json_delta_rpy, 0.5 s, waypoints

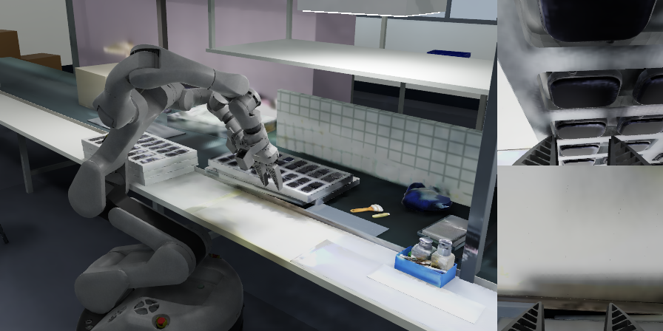R 486 -21 137, 16 39 -91, -92 39 0, 52. L 425 133 124, 71 -24 -66, 40 91 9, 43. Camera 974 -1606 810, -32 88 -34, 94 34 0

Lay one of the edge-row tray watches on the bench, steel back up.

{"right": {"position": {"x": -0.1, "y": 0.1, "z": 0.0}, "grip": 0.45}, "left": {"position": {"x": -3.9, "y": 3.3, "z": -1.9}, "rotation": {"roll": -0.3, "pitch": -0.5, "yaw": -0.1}}}
